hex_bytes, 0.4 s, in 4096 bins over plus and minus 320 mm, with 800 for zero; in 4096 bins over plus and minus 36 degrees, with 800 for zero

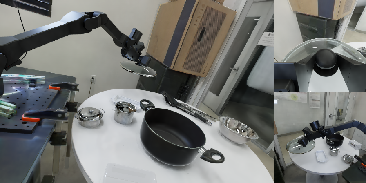R 64 167 941, 49 44 75, 83 2 -56, 40. Camera 391, 10 36 93, 96 -27 0

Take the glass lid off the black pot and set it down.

73480D88F80180E800FFF
